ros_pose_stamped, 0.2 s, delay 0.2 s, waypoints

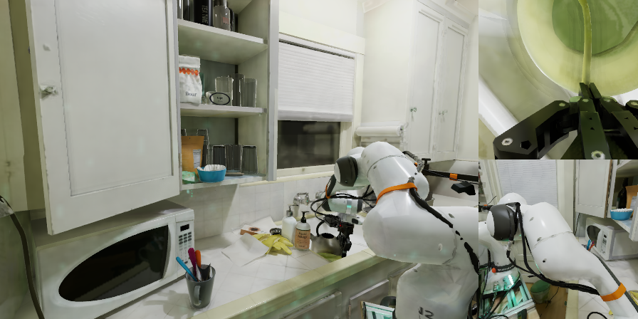R 135 -674 -54, 3 17 -99, 26 -95 -15, 4. Camera 179 560 541, 39 -91 -10, -92 -39 0
pose: {position: {x: 0.1349, y: -0.6741, z: -0.0543}, orientation: {x: -0.988, y: -0.130, z: -0.028, w: 0.080}}
gripper: {position: 0.0044}

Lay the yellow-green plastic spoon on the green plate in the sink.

pose: {position: {x: 0.1444, y: -0.6771, z: -0.0558}, orientation: {x: -0.988, y: -0.123, z: -0.047, w: 0.080}}
gripper: {position: 0.0000}
